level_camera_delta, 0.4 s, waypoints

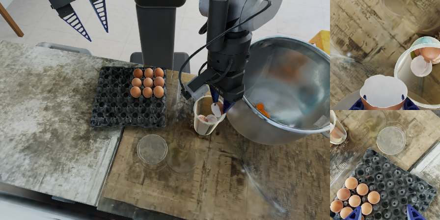R -162 385 405, 35 84 -40, -83 8 -55, 45. L 158 546 289, 4 95 -29, -49 28 83, 37. Camera 783, 0 89 46, 100 0 0

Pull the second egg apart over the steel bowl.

R500500500500500500501 L491621545515499504490
